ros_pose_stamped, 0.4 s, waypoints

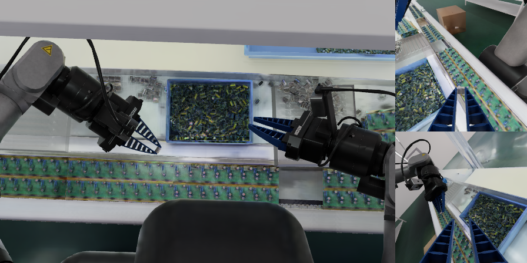R 326 -116 174, 30 91 -29, 66 -42 -62, 23. L 282 92 117, -43 -77 -47, -86 51 -5, 12. Camera 128 -6 1125, 19 1 -98, 4 -100 0
right_pose: {position: {x: 0.3264, y: -0.1155, z: 0.1736}, orientation: {x: -0.775, y: -0.216, z: -0.331, w: 0.493}}
right_gripper: {position: 0.0231}
left_pose: {position: {x: 0.2816, y: 0.0919, z: 0.1166}, orientation: {x: 0.415, y: -0.750, z: 0.273, w: 0.438}}
left_gripper: {position: 0.0119}

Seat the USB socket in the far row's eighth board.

right_pose: {position: {x: 0.2938, y: -0.0567, z: 0.1496}, orientation: {x: -0.710, y: -0.234, z: -0.274, w: 0.605}}
right_gripper: {position: 0.0221}
left_pose: {position: {x: 0.2736, y: 0.0613, z: 0.1269}, orientation: {x: 0.339, y: -0.697, z: 0.477, w: 0.414}}
left_gripper: {position: 0.0068}
